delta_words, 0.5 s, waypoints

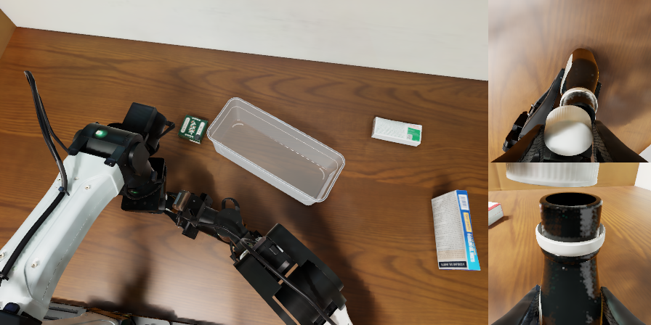R -177 726 153, -91 11 40, 40 1 91, 34. L -181 641 148, 0 100 -5, 5 5 100, 29. Camera 777, 1 94 33, 100 -1 0

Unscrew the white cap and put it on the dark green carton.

R right 1 up 1 away 1 cw 1 close 34 L right 1 up 25 away 8 tipaway 2 ccw 7 close 29
